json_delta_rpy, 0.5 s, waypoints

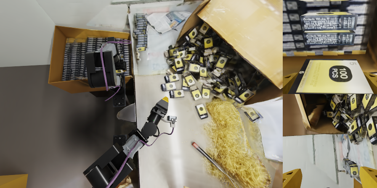R 257 75 172, 57 82 -3, -3 -2 -100, 65. L -4 337 12, 1 -3 -100, 100 0 1, 67. Camera 130 -54 837, 2 25 -97, 100 -6 0

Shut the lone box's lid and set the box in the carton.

{"right": {"position": {"x": 0.0, "y": 0.1, "z": 0.0}, "rotation": {"roll": 0.0, "pitch": 0.1, "yaw": 0.0}, "grip": 0.71}, "left": {"position": {"x": -0.1, "y": 4.2, "z": -47.1}, "rotation": {"roll": 1.0, "pitch": 0.0, "yaw": 0.0}, "grip": 0.69}}
